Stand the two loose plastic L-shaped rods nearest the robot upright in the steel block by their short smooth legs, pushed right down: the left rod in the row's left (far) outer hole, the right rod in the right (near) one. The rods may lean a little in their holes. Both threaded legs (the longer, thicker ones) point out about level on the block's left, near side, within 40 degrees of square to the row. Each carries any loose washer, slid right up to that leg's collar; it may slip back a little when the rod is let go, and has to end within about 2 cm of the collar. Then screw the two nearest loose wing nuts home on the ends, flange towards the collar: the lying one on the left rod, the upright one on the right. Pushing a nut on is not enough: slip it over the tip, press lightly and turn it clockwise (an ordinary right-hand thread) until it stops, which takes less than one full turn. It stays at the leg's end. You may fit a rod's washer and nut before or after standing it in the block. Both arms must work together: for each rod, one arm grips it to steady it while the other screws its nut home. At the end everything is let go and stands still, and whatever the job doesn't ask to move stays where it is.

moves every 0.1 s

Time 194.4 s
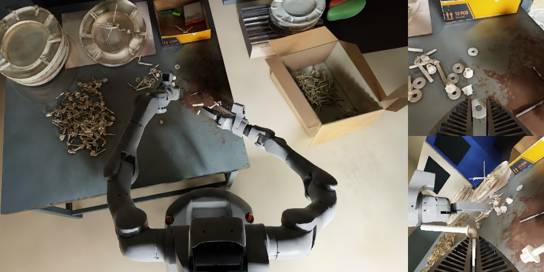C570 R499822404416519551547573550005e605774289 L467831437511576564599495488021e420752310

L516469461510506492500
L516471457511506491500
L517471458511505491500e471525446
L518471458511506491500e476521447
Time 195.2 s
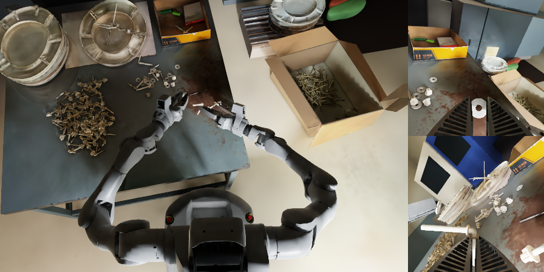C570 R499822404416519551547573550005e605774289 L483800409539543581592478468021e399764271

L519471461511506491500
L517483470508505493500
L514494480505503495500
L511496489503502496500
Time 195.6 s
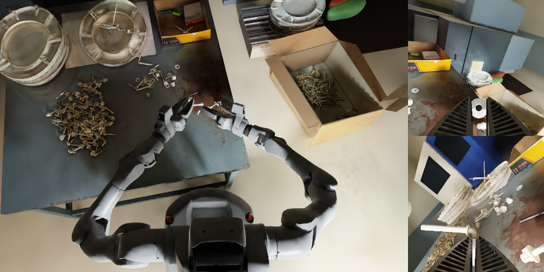C570 R499822404416519551547573550005e605774289 L489793399547531583588474460021e397765260

L506497494502501498500
L505501499
L506504501
L506504502501500499500e506509499
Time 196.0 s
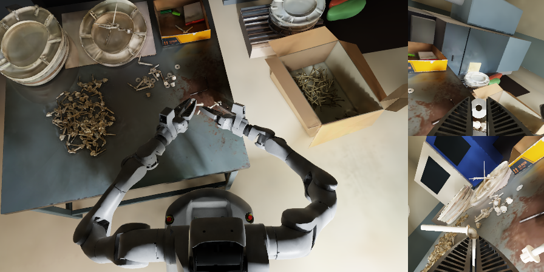C570 R499822404416519551547573550005e605774289 L492794398548529583587474458021e398766260

L503502503e506508499
L503503501
L503505502
L503505503
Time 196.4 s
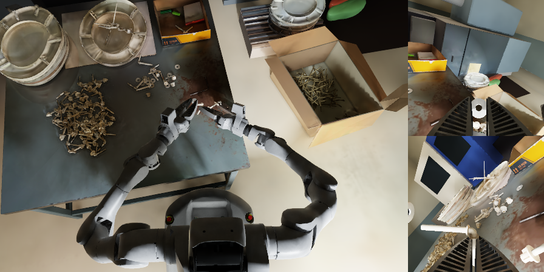C570 R499822404416519551547573550005e605774289 L493795399548528583587473458021e399768260

L502503503
L501500502
hold
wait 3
L498501500500501498500
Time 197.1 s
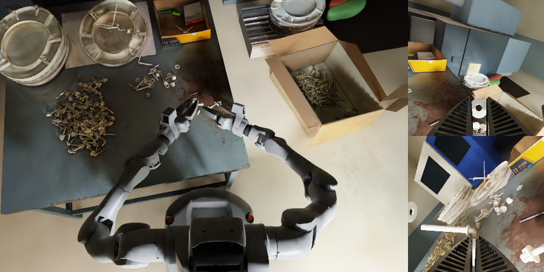C570 R499822404416519551547573550005e605774289 L493796399548528583587473458021e400769260

L497503499500502497500
L493508498499502496500
L492511497499503495500
L491512496498504494500
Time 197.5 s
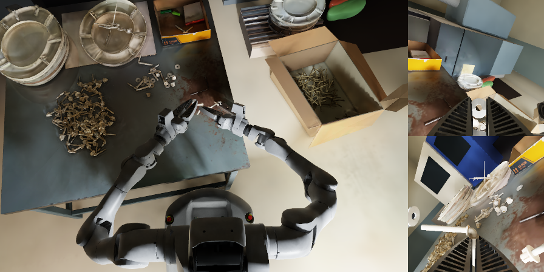C570 R499822404416519551547573550005e605774289 L492798398554525580583468454021e399768258

L490512496498503494500
L492509497499502496500
L494508497499502497500
L497505500
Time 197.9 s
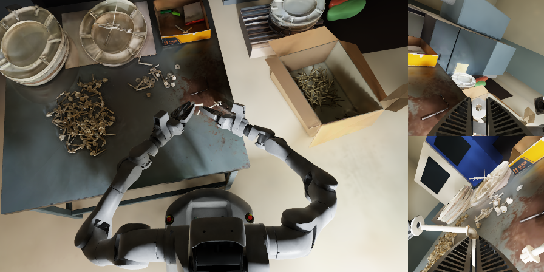C570 R499822404416519551547573550005e605774289 L490801397558523578579463451021e398767257

L498504501
L501502501
L502502500
hold
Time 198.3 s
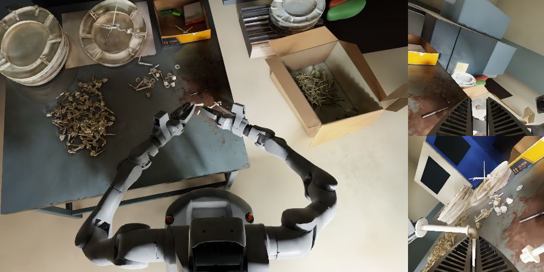C570 R499822404416519551547573550005e605774289 L490802397558523578579462452021e399768257

L500501499
hold
L501501499
L501501499
L501500500
L500500500
L500501501
L499501500
L499502500
L499501499
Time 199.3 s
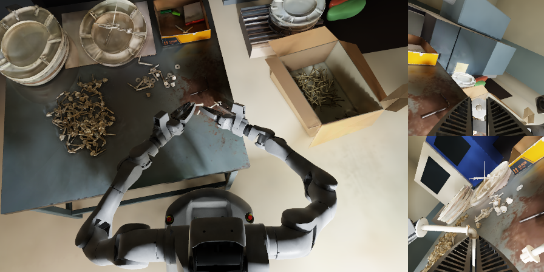C570 R499822404416519551547573550005e605774289 L490802398559522578579462452021e399768257

L500501498
L501501498
L502500499
L502500500
L501500501
L500500501
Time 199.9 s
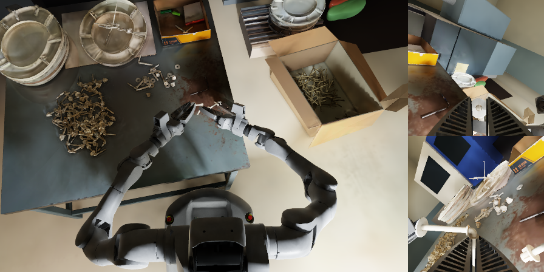C570 R499822403416519551547573550005e605774289 L491802397558522578579462452021e399768257

L499501501
L500502500
hold
L501501500
L501501501
L502501502
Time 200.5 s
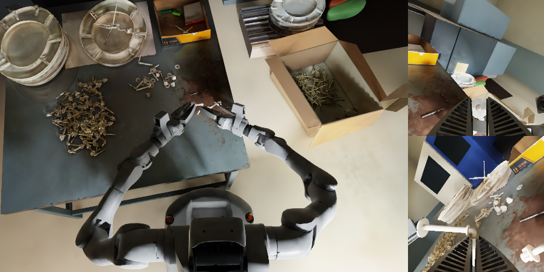C570 R499822403416519551547573550005e605774289 L491803398558522578579462452021e399768257

L502501503
L501500502
hold
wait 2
L502503502
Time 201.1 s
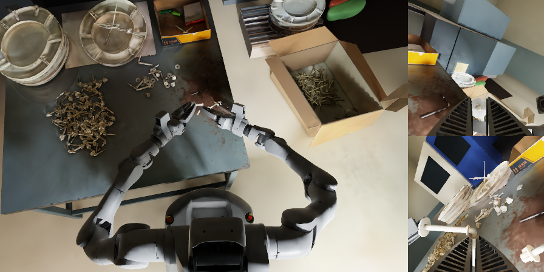C570 R499822404416519551547573550005e605774289 L491803398559522578579462452021e400769258

L504505503
L508510507
L511513509
L508508507
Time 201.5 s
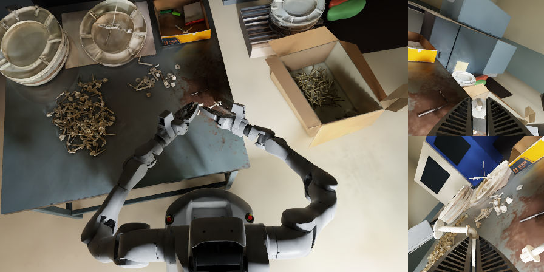C570 R499822404416519551547573550005e605774289 L495807400558523578579462452021e402771260

L507506506
L508507506
L508507506
L506505505
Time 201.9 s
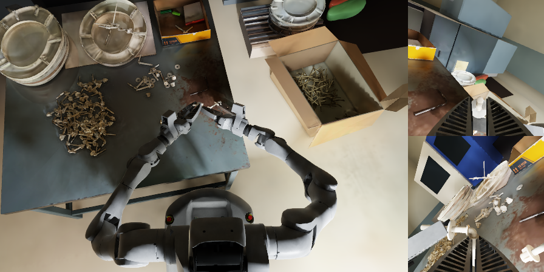C570 R499822404416519551547573550005e605774289 L497811402558523578579462452021e405773263

L504504505
L504503504
L504502504
L504502503
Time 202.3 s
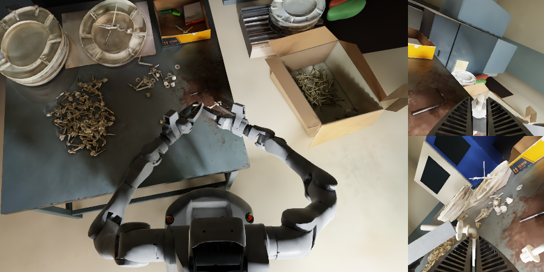C570 R499822404416519551547573550005e605774289 L499813404558523578579462452021e406775264

L503502503
L502501502
L502501502
L501501501500500500517
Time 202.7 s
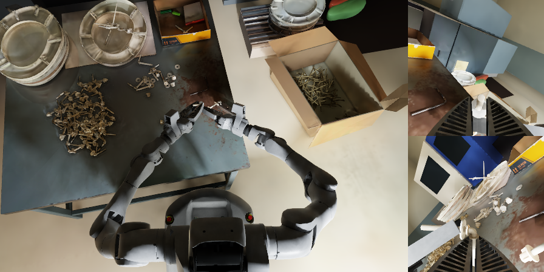C570 R499822404416519552547573550005e605774289 L500813404558523578579462452024e407775265

L501500500500500500517
L500500500500500500511
hold
hold
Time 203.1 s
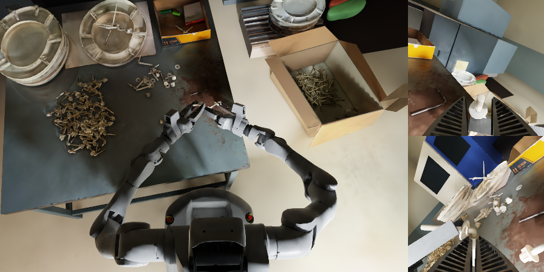C570 R499822404416519551547573550005e605774289 L500814404558523578579462452036e407775265

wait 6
L497498497
L495497493
L487494485
L481492478
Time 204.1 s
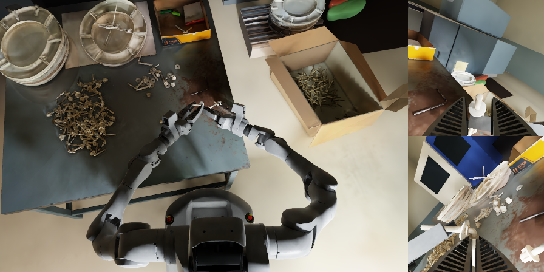C570 R499822404416519551547573550005e605774289 L497811401558522578579463451036e404773261

L475490476
L472490476
L478493480
L477497483497501502500
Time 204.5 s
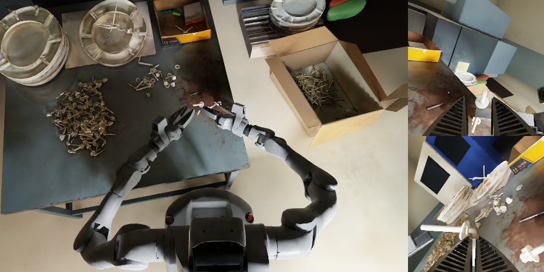C570 R499822404416519551547573550005e605774289 L488807394558523578579463452036e398768254

L471497487495501504500
L474507491491501509500
L480517495488502512500e488479509
R501499501501500499495 L483518501487503513500e492482520
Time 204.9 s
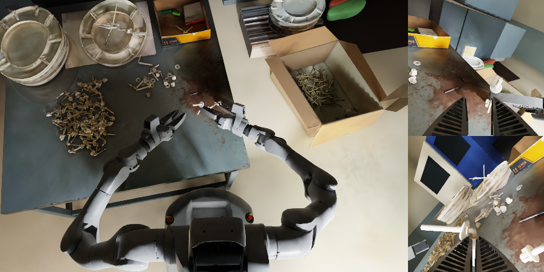C570 R499822404416519551547573550005e606774289 L477810391556540573583466455036e392757254

R502498502503500498495 L484516505487502514500
R505496506506500494495 L483516507487502515500
R508496509507500491495 L482515508488502515500
R509493511509500488495 L481512511488502514500
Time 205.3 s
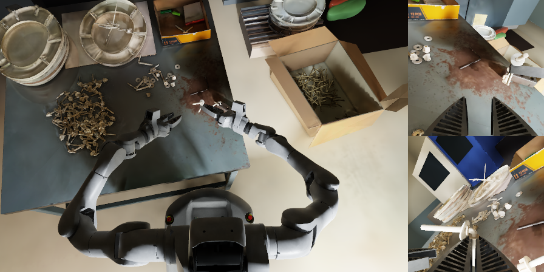C570 R500820406418522553553564556005e607772289 L471820391547564560588475459036e391752267

R510492512511500487495 L482512510488502514500
R510491511511500488495 L482509512489501514500
R509494510509500489495 L484509511488502513500
R506496507506500492495 L485509510488502512500
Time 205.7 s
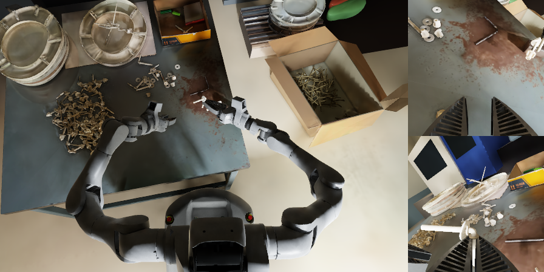C570 R503817410421526556561548563005e610769291 L463829392534583545591485461036e396748285

R505497504504500495495 L484509511488502512500e518475550
R503501501502500498495 L485511508487503512500e521468551
R502502501 L479505513488502512500
R501503500 L482504513489502511500
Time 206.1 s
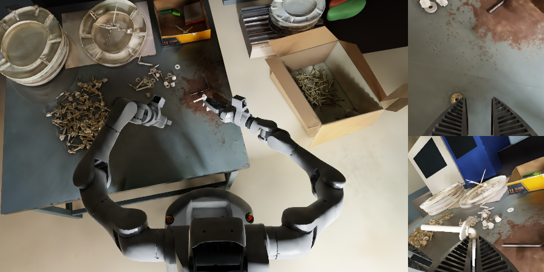C570 R504815411422526557562545565005e610768291 L456839391520595524591492459036e404738304

R501504499 L485501514492502509500
R501504499 L487496515494501507500
R501504499 L495495510497501504500e517475519
R501503499 L497495509498501503500
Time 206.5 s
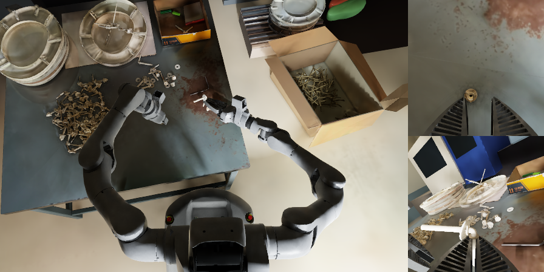C570 R504816411422527557562544565005e610768291 L451841393511598515591496458036e413727315

L498499506497501503500
L496502504496501504500
L498502502497501503500e521483514
L499501503497500502500e519482512
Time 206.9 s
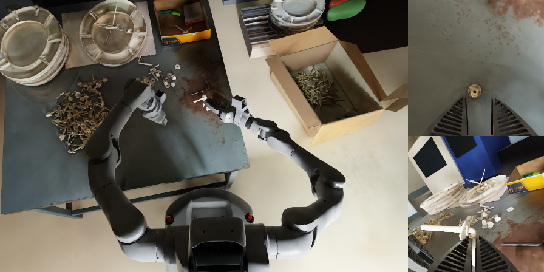C570 R504816411422527557562544565005e610768291 L449843393506599508590498456036e421721321

L500495509
L501497507499500501500
L498503502498501502500e521489509
L500502503498501502500e521488509
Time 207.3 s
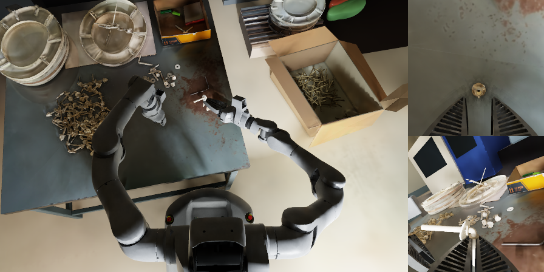C570 R504816411422527557562544565005e610768291 L447844393503600505590499456036e427718324

L503494509
L504496505
hold
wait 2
L501502501501500500500
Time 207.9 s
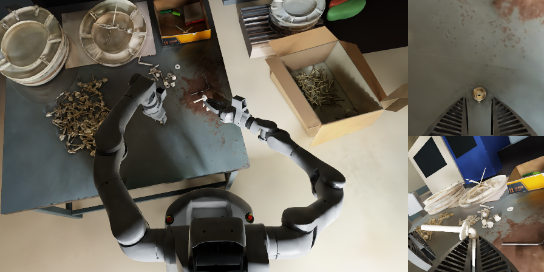C570 R504816411422527557562544565005e610768291 L448843395503600506590500456036e429716325

L502504502502500499500
L504508501502500498500
L503511500502499498500
L503513500502499498500e496501499
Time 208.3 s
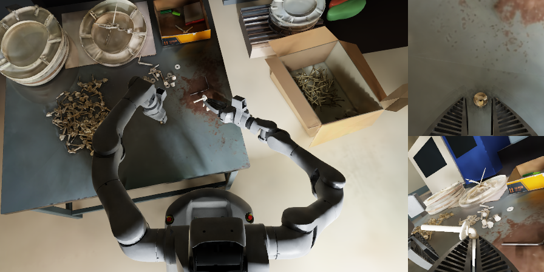C570 R504816411422527557562544565005e610768291 L449846396504600509590500456036e427718324

L503514499e499500500
L501506504
L502503503
L501504500
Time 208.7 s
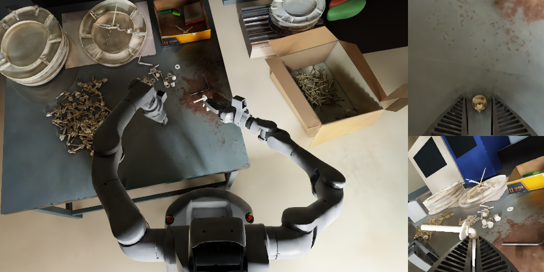C570 R504816411422527557562544565005e610768291 L449849397505599510590500457036e428718325

L501503499
L500502499500500499495e500495500
L500502499501500499495e500495501
L500500500500500500493
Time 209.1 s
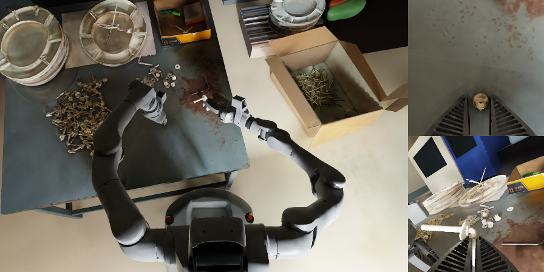C570 R504816411422527557562544565005e610768291 L448850396504599510590500457030e428718325

L500500500500500500493
L500500500500500500493
L500500500500500500493
L500500500500500500493
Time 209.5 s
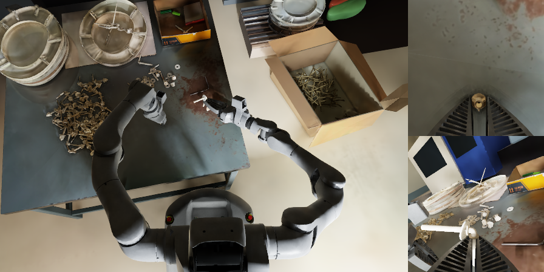C570 R504816411422527557562544565005e610768291 L448850396504599510590500457019e428718325

L500500500500500500493
L500500500500500500493
L500500500500500500494
L500500500500500500495
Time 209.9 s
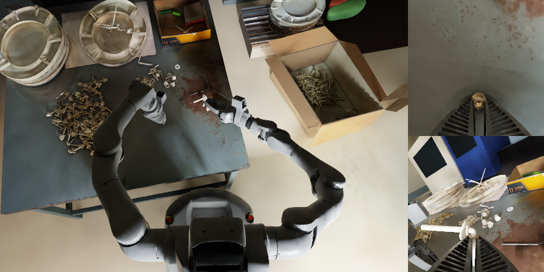C570 R504816411422527557562544565005e610768291 L448850396504599510590500457014e428718325

L500499500500500500524
L500498500500500500524
L500494499500500500516
L500489498
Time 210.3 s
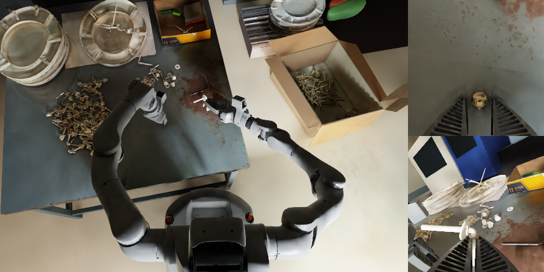C570 R504816411422527557562544565005e610768291 L448849396504599510590501456036e427718325

L501486497
L501485497500500499500
L501486497e493485497
L500488497501499499500e494484498
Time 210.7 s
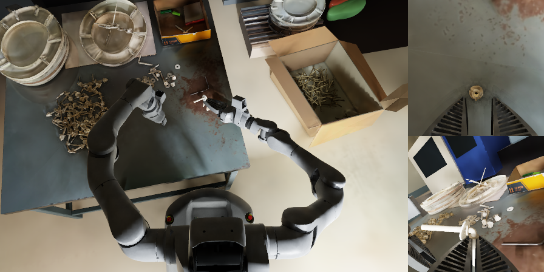C570 R504816411422527557562544565005e610768291 L448845393505599509590500457036e425715324

L500490503
L501494504
hold
hold
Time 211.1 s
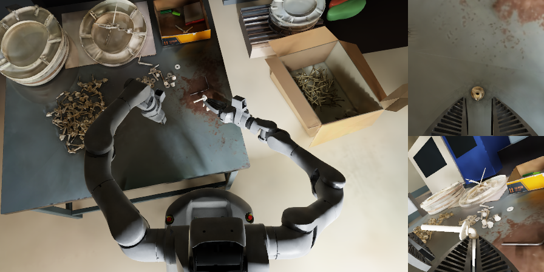C570 R504816411422527557562544565005e610768291 L448843394505599511590500457036e424712323

hold
L501502501499500500500
L501504502498501500500
L501507505498501501500
L501509505497501502500
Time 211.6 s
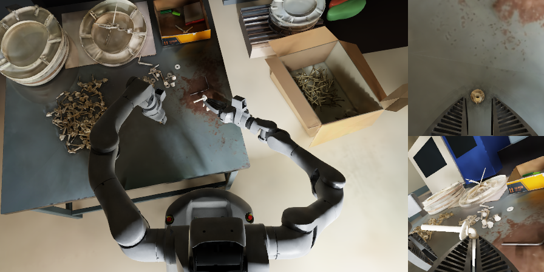C570 R504816411422527557562544565005e610768291 L448845396505600509590499457036e429713325

L501512504497501502500e532504510
L502514501497501501500
L503507505
L502505503
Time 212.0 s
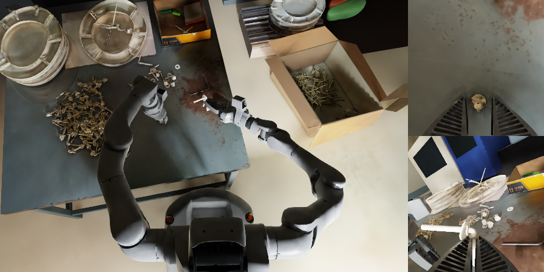C570 R504816411422527557562544565005e610768291 L449848397504600506590499456036e438715328

L500506499
L499504499
L499503499500500501495
L499502499500500501495
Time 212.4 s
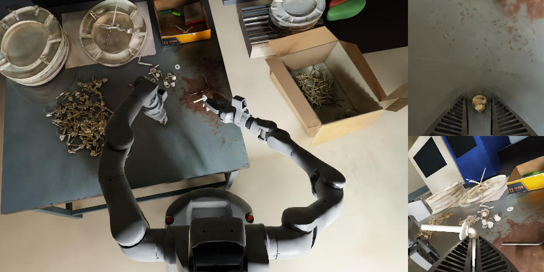C570 R504816411422527557562544565005e610768291 L448849397503600506590500456033e439716328

L501502499500500500493
L503501498500500499493
L502501499500500499493
L499500500500500500493e505498501
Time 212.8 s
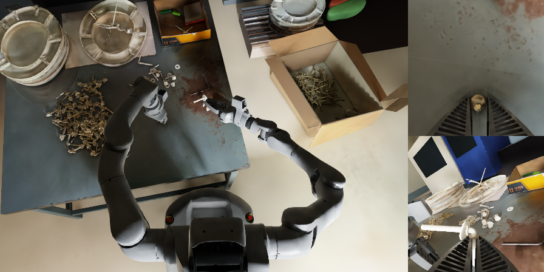C570 R504816411422527557562544565005e610768291 L449850396504600506590499456022e438716328

L499500500500500500493e506498501
L500497503500500500493
L500499501500500500493
L499500500500500501495
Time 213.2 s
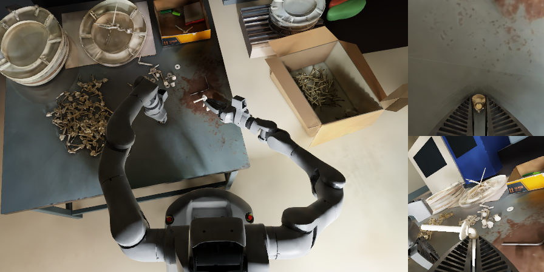C570 R504816411422527557562544565005e610768291 L449850397504600506590499456018e440715328

L499501499500500500495
L499495499500500500507
L500489500
L501480500501500499500
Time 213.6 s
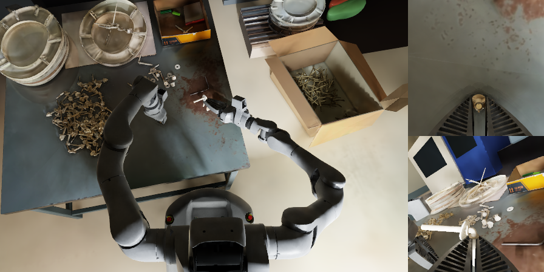C570 R504816411422527557562544565005e610768291 L449847396504600506589499455018e437713328

L504473500502500497500
L508469500506502494500
L510469500509503491500
L513472499511503488500
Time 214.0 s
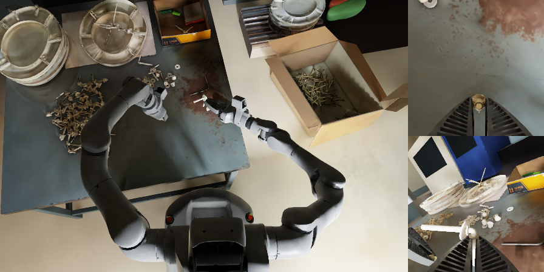C570 R504816411422527557562544565005e610768291 L453838396511599513588496452018e424706323

L515476499512503486500
L517478498513503485500
L516478499514503486500
L517477498513503486500
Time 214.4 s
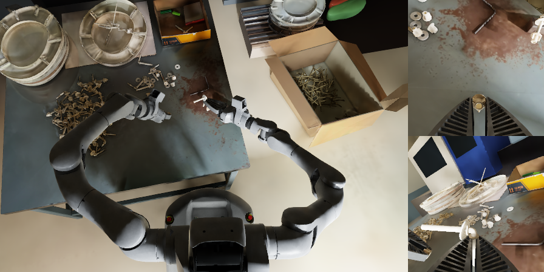C570 R504816411422527557562544565005e610768291 L461827396533589531583489445018e402705307

L518478497512503485500
L518480496513504485500
L517481496513504486500
L517481495512503486500
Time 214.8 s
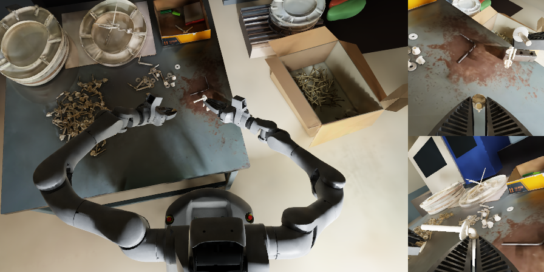C570 R504816411422527557562544565005e610768291 L469817396551573544577484438018e392708295

L517483494512503486500
L518483494512504486500
L518484493512504486500
L518484494512504486500
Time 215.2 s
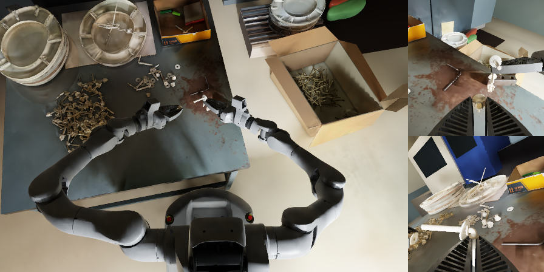C570 R504816411422527557562544565005e610768291 L476809396565556552571483431018e389712288

L518485493511504486500
L517491497509503489500
L514498500506502493500
L513501499504502495500
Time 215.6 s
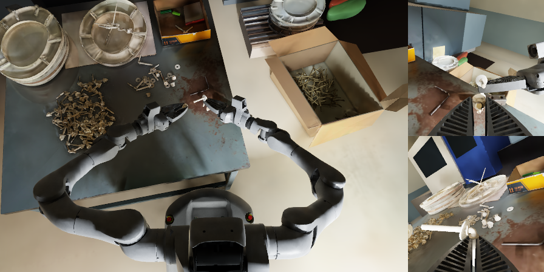C570 R504816411422527557562544565005e610768291 L483803395575536556564482425018e389718289

L511503500502501497500
L509506501
L507506502
L505505503
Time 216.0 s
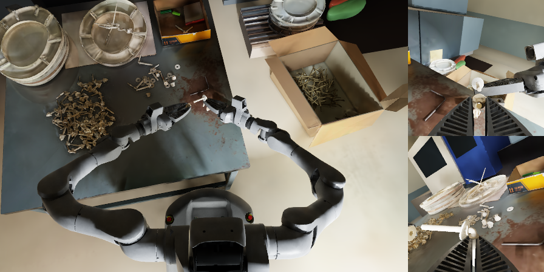C570 R504816411422527557562544565005e610768291 L486804396576534556563482425018e391720291

L505504503500500499500
L505504503
L505504503
L504503503
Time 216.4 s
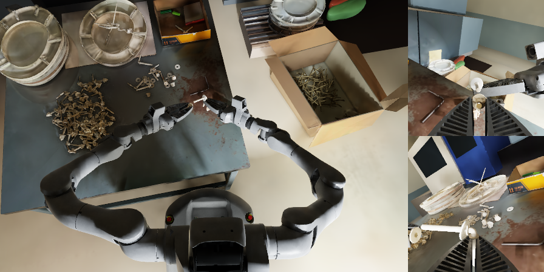C570 R504816411422527557562544565005e610768291 L488805397576534555563482424018e392721293

L501502502
hold
hold
hold
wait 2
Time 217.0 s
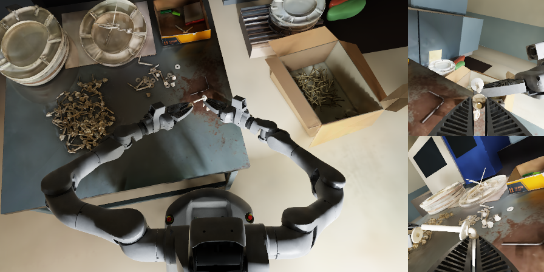C570 R504816411422527557562544565005e610768291 L488805397576534556563482424018e392721293

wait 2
L501499501
L502497502499500502500
L503493503498500503500
L505489504498500503500
L505491505
